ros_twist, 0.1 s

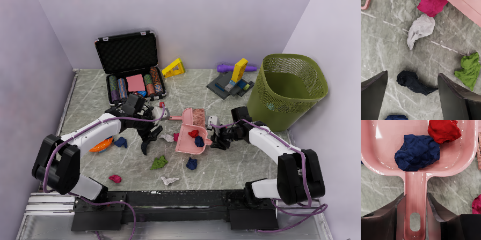R 233 -160 76, 16 71 -69, 97 -23 -1, 26. L 275 100 107, 25 -58 -78, -93 -37 -2, 67. Camera -180 9 947, 52 -3 -85, -2 -100 3

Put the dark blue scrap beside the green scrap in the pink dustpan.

right_twist: {linear: {x: 0.000, y: 0.000, z: 0.000}, angular: {x: 0.00, y: 0.00, z: 0.00}}
right_gripper: {position: 0.000}
left_twist: {linear: {x: 0.009, y: 0.138, z: -0.020}, angular: {x: 0.32, y: 0.06, z: -0.23}}
left_gripper: {position: 0.073}
